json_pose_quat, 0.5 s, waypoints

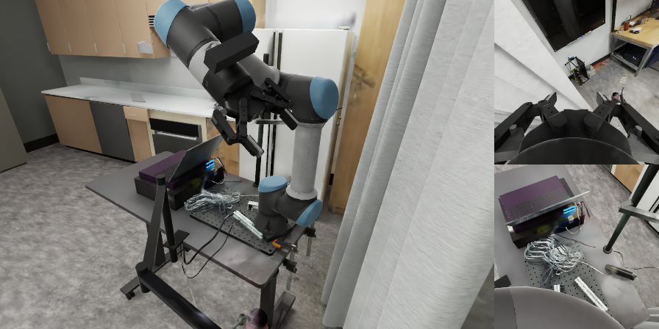R -397 315 624, -70 -33 -63, -16 94 -31, 85. Camera -732 590 785, 76 -48 -44, -54 -84 0
{"arm": {"position": [-0.397, 0.315, 0.624], "rotation": [0.390, 0.014, -0.904, 0.176], "gripper": 0.085}}

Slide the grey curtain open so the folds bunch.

{"arm": {"position": [-0.567, 0.234, 0.584], "rotation": [0.442, 0.285, -0.822, 0.219]}}
